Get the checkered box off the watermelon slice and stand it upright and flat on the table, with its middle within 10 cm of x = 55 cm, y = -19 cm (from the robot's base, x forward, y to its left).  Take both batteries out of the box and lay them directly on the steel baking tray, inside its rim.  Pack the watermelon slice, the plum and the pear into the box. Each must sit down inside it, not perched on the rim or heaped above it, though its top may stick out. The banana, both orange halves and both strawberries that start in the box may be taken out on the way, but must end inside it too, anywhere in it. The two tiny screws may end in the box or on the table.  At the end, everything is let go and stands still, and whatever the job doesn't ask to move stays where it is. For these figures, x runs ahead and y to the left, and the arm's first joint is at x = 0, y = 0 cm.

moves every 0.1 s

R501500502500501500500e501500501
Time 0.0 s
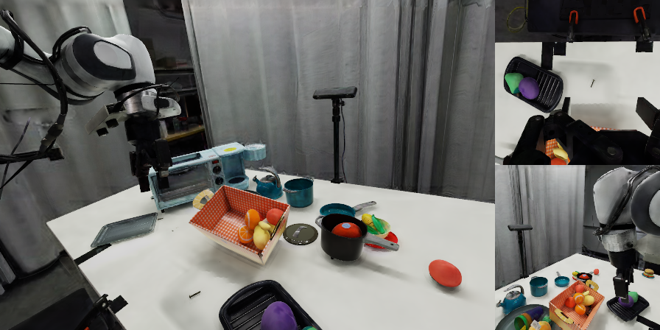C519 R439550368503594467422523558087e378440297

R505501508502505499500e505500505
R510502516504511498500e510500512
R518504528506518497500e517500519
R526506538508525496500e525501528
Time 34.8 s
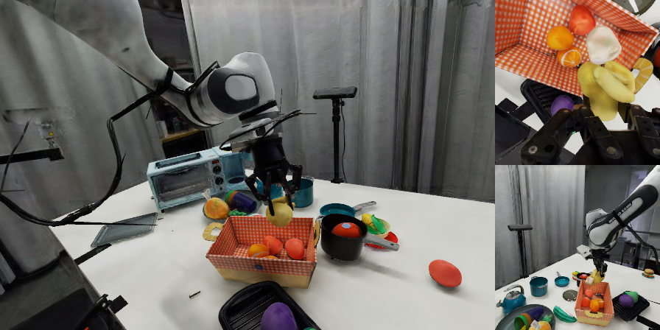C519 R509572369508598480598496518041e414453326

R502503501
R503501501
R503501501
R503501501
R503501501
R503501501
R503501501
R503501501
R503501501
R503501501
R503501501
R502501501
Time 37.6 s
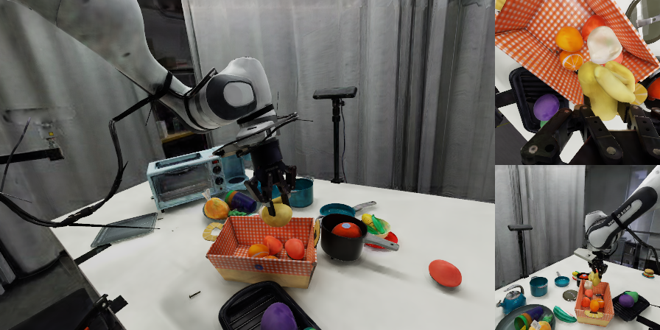C519 R508575374509598485584501554040e415453326

R472498512507446510490
R471496512507445510490
R471496512508444510490
R470496512507444510490
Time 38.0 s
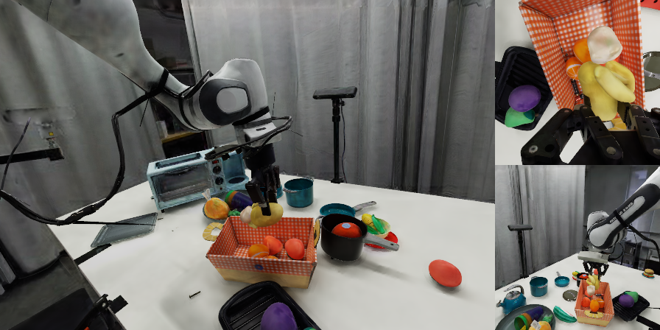C519 R503576378505600493549504587040e414452324

R471497512507444509490
R471497512507444509490
R471497512507444509490
R471497511507444510490
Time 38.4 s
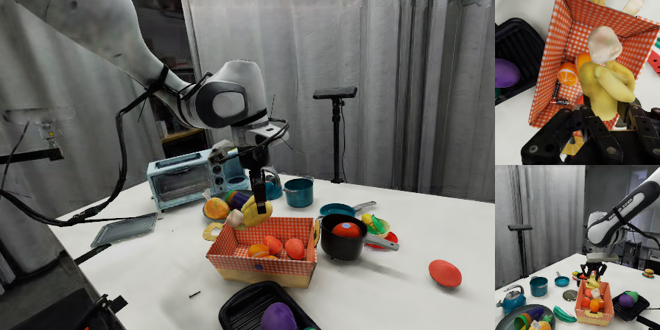C519 R497576384497600501489499599040e415451322

R471497510506444510490
R472497511506444510490
R474496513506444510490
R476497514506444511490
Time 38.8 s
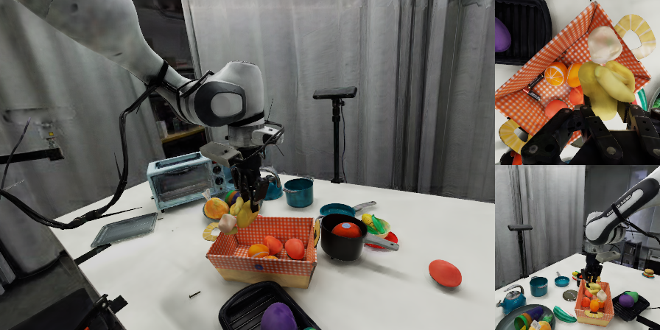C519 R490576387488599502443492582040e415451322

R478500515505444511490
R480502516505445511490
R482515514504455512490
R485527512503465513490
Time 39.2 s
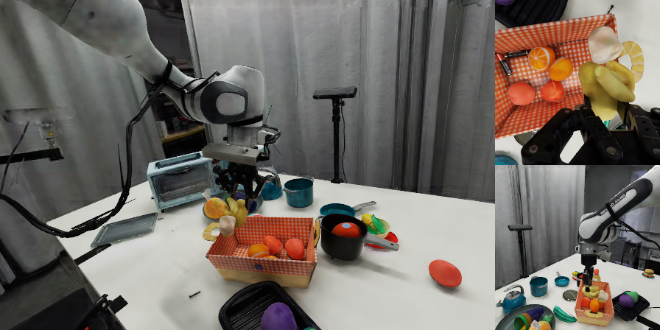C519 R483578392477597497410480538039e419455324

R489540507500479513490
R493549505499488513490
R496549504499494511490
R497545504499496508490
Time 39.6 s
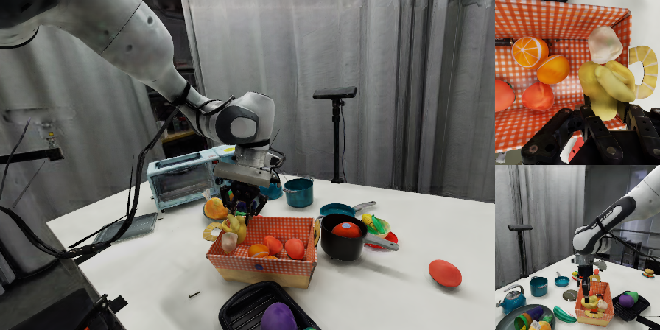C519 R480590393469595493408472528039e427461329

R497538504500497505490
R498531505501498503490
R500524505502498501490
R501519504
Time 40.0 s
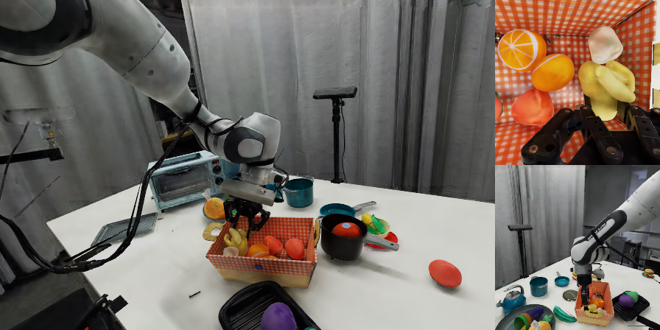C519 R479602393464593491409468528039e432468333

R502516504502498500490
R502514503
R502512503502498500490
R502511503502498500490
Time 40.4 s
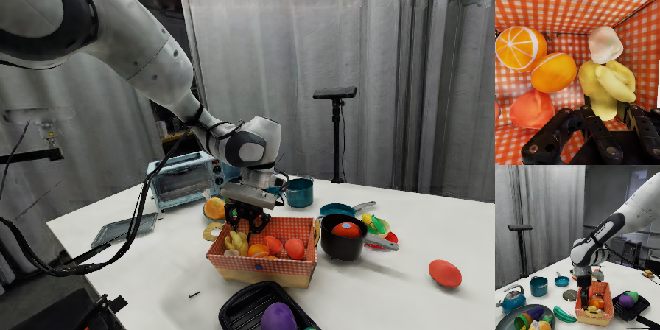C519 R479605393464593491410468528039e433469333

R502511503502497500490
R502511503502497500490
R502511503502497500490
R502511502
R502511502
R502511502
R502511502
R502511502
R502506502502498500515
R502502502502498500515
R502502502502498500515
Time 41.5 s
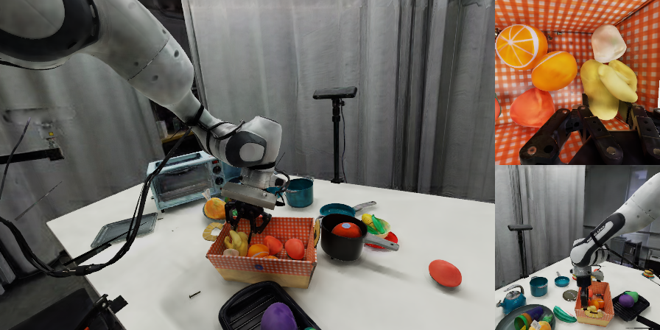C519 R479605393464593492410468528049e434470333

R501502501501498500510
hold
R500500501
R505490502
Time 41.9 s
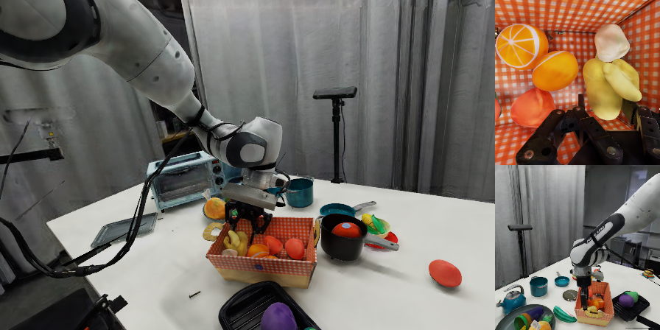C519 R480605393464593492410468528054e434470333

R510481503
R515468503
R517458501
R520455489501497495518
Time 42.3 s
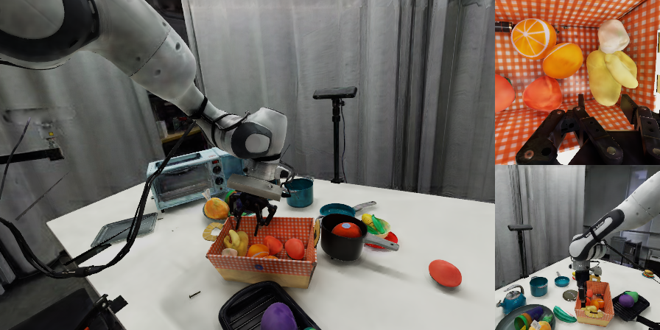C519 R485599396465593494409468528055e434469332

R522455478501497490518
R522464461502498483516
R521472449502498478506
R516480444502498477500
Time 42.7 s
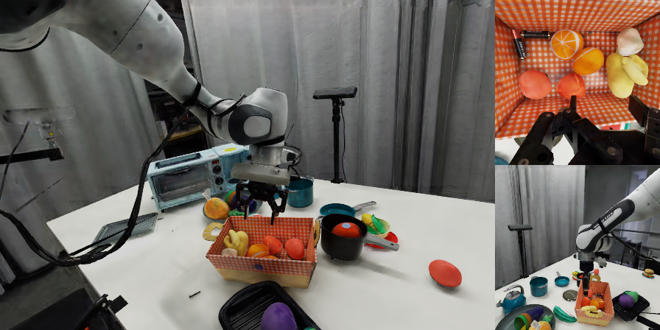C519 R495590389480598497406481527072e430462327

R510483444502498478500
R504485453501498482500
R500487462501498486500
R495489474500497491500
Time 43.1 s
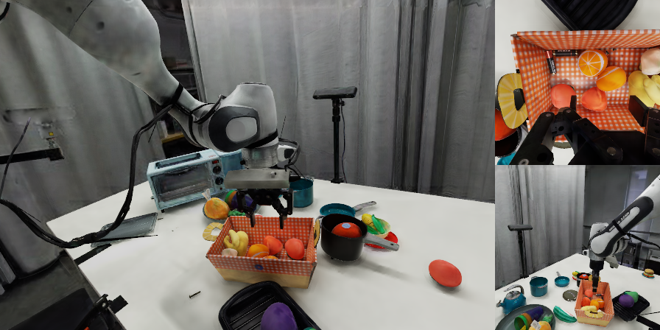C519 R500588378496600500404496527072e423455321

R493491482500497494500
R493492487499497496500
R494493489499498497500
R495493490499498498500
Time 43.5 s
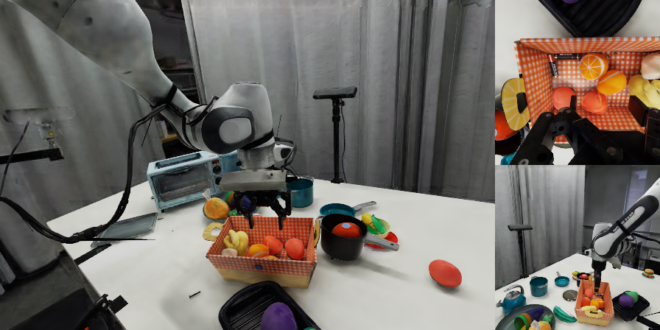C519 R499587376499600500404499527072e421454320

R496493491499498498500
R496494492
R497495494
R498497497
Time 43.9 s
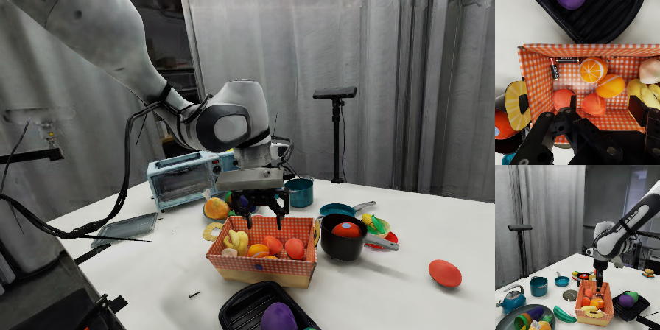C519 R498586374500600499403500526072e419452319

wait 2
R502502501
R502502501
R502502501
R502502501
R502502501
R502502502
R501502502
R501502502
R501502502
R501502502
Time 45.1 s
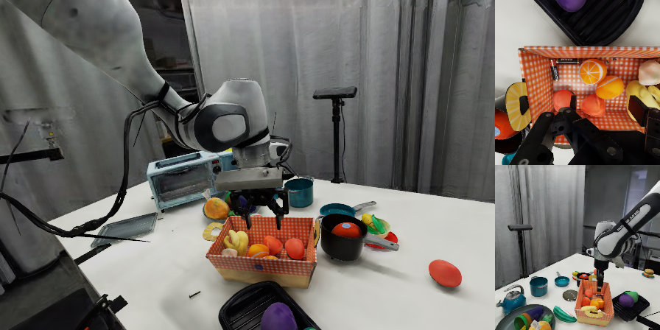C519 R498586374500600499403501525072e419452318

R501501502
R502500502
R502500502
R501499501
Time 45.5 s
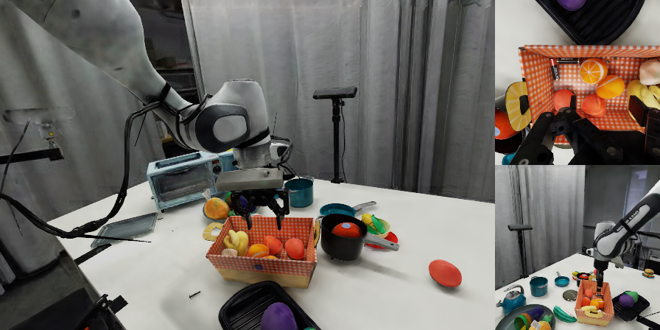C519 R498586374500600499403501525072e419452319

hold
hold
hold
R499511496498493500495
R498523491496486500495
